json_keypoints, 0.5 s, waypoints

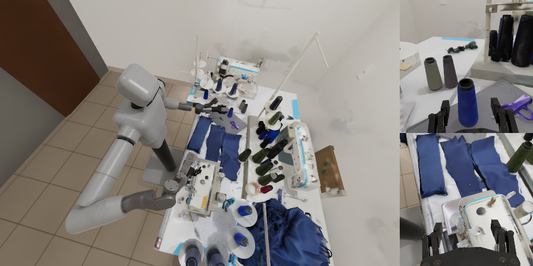R 347 -193 355, 20 71 -68, 96 -27 0, 72. L 481 455 137, 93 33 -13, 33 -94 0, 62. Camera 434 -430 1129, -11 50 -86, 98 22 0
{"right": {"points": [322.9, -277.8, 436.5, 302.7, -180.3, 355.4, 391.1, -205.0, 355.5]}, "left": {"points": [368.5, 415.0, 153.1, 494.2, 416.3, 136.8, 467.0, 493.3, 137.1]}}

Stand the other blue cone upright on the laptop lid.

{"right": {"points": [323.1, -277.8, 436.5, 302.8, -180.2, 355.4, 391.4, -205.1, 355.5]}, "left": {"points": [322.4, 446.7, 142.1, 446.2, 468.6, 125.3, 406.0, 540.3, 123.7]}}
